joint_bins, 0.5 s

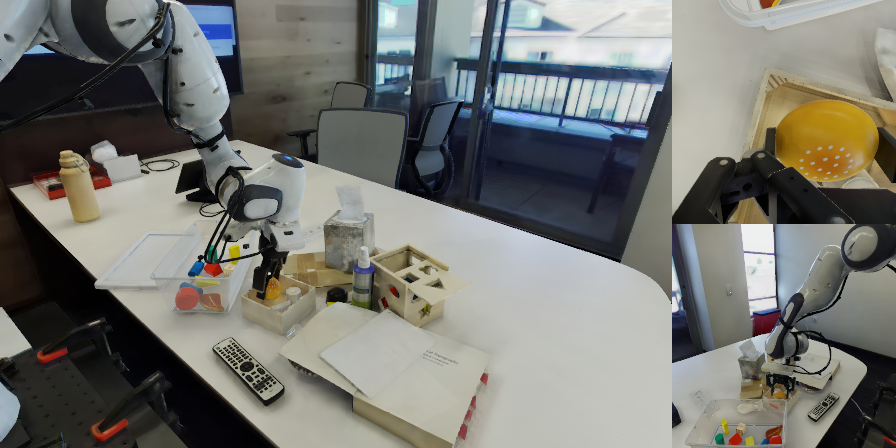R joints 2 50 3 -107 22 152 50, 584 76 70, -8 23 -97, 93 37 1, 71. Camera 41 -599 649, 69 58 -43, 64 -77 -1

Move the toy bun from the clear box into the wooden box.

128 135 129 132 129 131 127 89
